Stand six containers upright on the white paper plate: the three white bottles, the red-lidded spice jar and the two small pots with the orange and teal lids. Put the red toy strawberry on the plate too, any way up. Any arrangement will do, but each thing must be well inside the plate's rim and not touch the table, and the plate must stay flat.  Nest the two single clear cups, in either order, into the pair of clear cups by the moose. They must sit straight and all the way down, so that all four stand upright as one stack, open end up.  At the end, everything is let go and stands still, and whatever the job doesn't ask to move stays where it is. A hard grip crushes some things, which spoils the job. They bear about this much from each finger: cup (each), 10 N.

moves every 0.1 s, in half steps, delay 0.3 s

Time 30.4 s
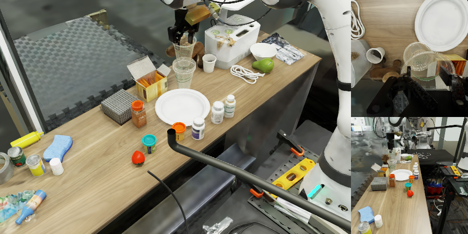C545 R503676525500600501426501433057e564567430

R503476503
R503480500
R504484499
R504490496
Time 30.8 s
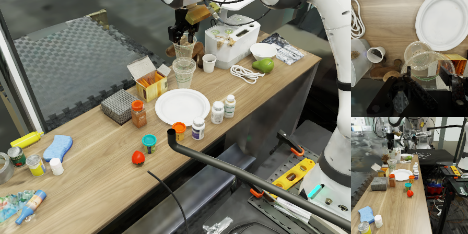C545 R503676526500600501426501432057e564568430

R504494496
R503498494
R501498496
R501498496
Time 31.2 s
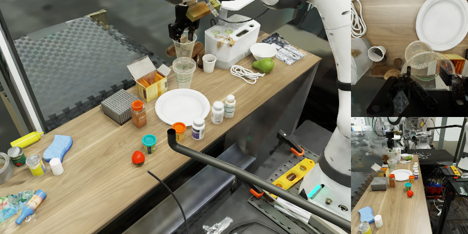C545 R503674527500600500427500431057e564568431

R501498496
R501498496
R501498496
R501500496
R501500496
R501502496
hold
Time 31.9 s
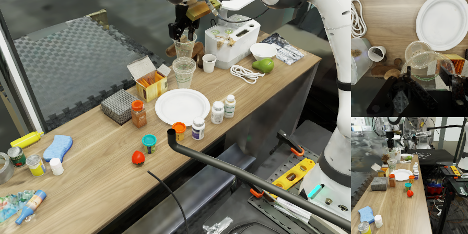C545 R503673526500600500427500431057e564567430

hold
hold
hold
hold
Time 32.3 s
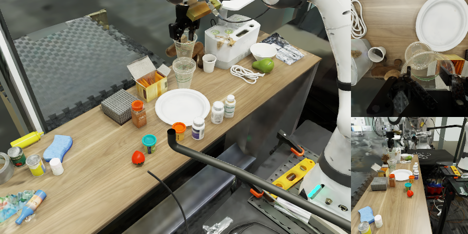C545 R504674526500600500427500431057e564567430

hold
R492522508
R486542517
R486570520
R486594523
R489610525
